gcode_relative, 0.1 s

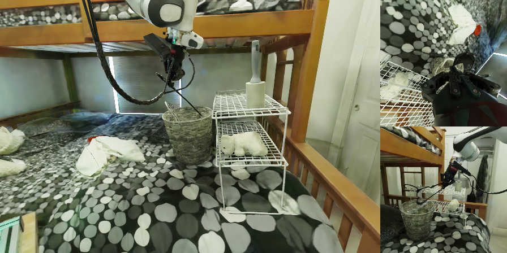R 631 197 442, 8 45 -89, 1 89 45, 6. Camera 217 -476 507, 57 76 -30, 80 -61 -1

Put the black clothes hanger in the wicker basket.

G91 G1 X5.1 Y0.4 Z-13.2 A0.6 B2.0 C-0.8 S0.2
